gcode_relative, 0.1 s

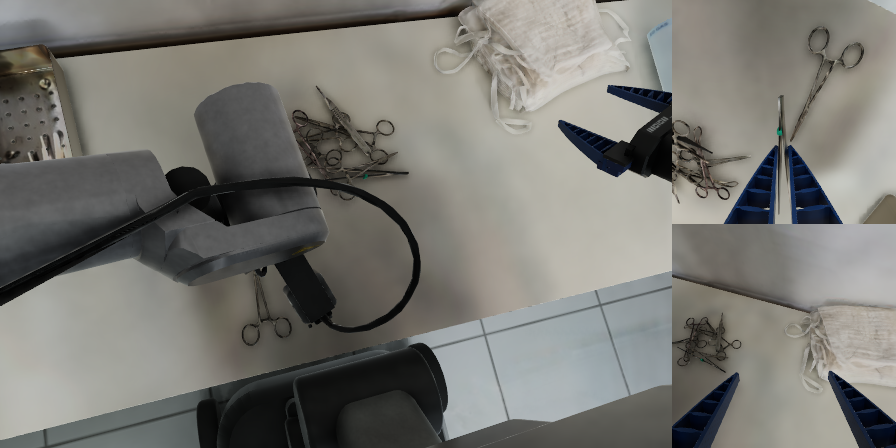R 339 -288 208, 70 31 -64, 38 -93 -3, 89. L 280 125 82, -4 -7 -100, -37 93 -5, 10. Camera 191 172 703, 14 -22 -97, -23 -96 18

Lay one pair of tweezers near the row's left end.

T1 G91 G1 X5.2 Y23.7 Z-11.7 A-2.4 B3.5 C8.8 S55.8
T2 G91 G1 X-12.8 Y25.4 Z-1.0 A-0.4 B-0.6 C-4.6 S0.0
